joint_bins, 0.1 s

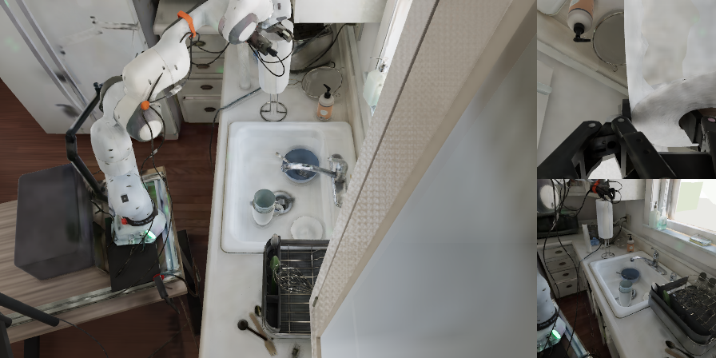R joints 5 8 20 -81 3 124 -4, 670 301 469, 49 31 -81, -47 88 5, 44. Camera 282 -795 1399, 15 49 -86, 96 -29 0

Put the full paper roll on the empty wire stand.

129 129 128 122 126 134 129 15
